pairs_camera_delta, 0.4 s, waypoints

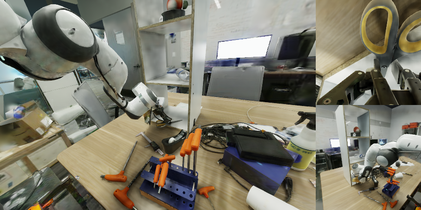R 81 119 795, 59 67 44, -22 -39 89, 21. Camera 479, -8 -90 -42

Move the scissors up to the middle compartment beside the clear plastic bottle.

position x=-17 y=-18 z=-30 rotation rx=+0.0 ry=-0.1 rz=+0.0 grip=-21
